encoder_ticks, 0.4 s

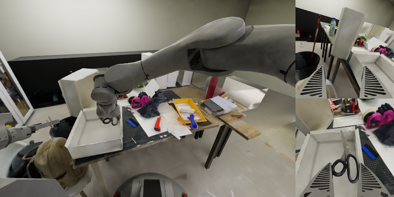R joints 18 9 -115 -82 162 3 -55, 297 240 149, 51 21 -83, 20 -97 -12, 81. L joints 112 43 -45 -93 -48 36 -38, 262 574 142, 90 -18 -40, -7 -96 28, 113. Base. Camera -235 23 590, 87 1 -50, 1 -100 0
2252,2146,736,1111,3895,2085,1426,81,3318,2533,1541,993,1507,2462,1620,113,0,0,2048

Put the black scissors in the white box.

2196,2213,743,1238,3850,2023,1457,40,3318,2533,1541,993,1507,2462,1620,114,0,0,2048
